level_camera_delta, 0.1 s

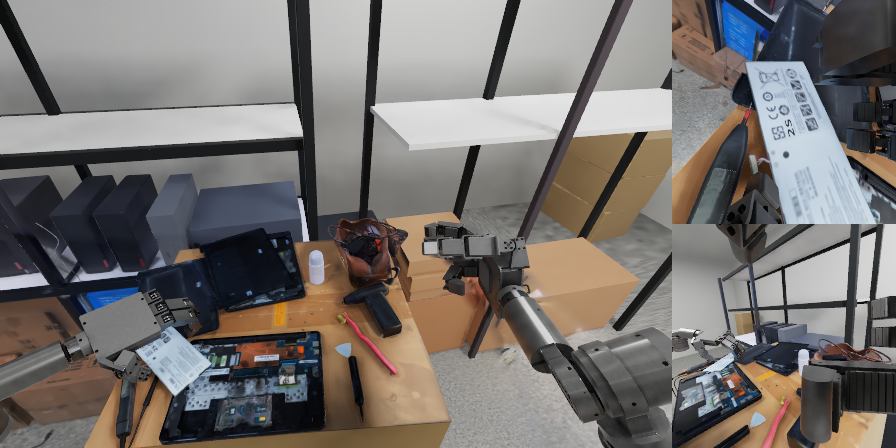R 178 382 450, -96 -1 29, -22 -64 -73, 124, tips -61 -28 152, -102 -168 146, -78 -190 142, -6 -90 64. L -371 613 405, -8 99 6, 36 -3 93, 91, tips -59 63 141, -77 162 130, -58 193 129, -11 105 33. Base. Camera 646, 0 58 81, 100 0 0

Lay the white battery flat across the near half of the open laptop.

R500500500500500500501t500500500i500500500m500499500r500500500 L503499501500500499501i500499500m500499500r500500500 B500500500
